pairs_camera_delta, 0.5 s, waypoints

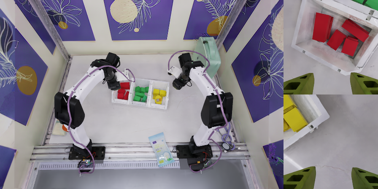R 233 -69 974, -5 23 97, 67 -71 20, 40. L -156 -67 952, 12 24 96, 27 93 -26, 41. Camera 946, -1 -50 -86

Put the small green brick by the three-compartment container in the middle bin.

R: position x=+0 y=+0 z=+0 grip=-1 | L: position x=-8 y=+6 z=-22 rotation rx=-0.8 ry=+0.0 rz=-1.4 grip=-1
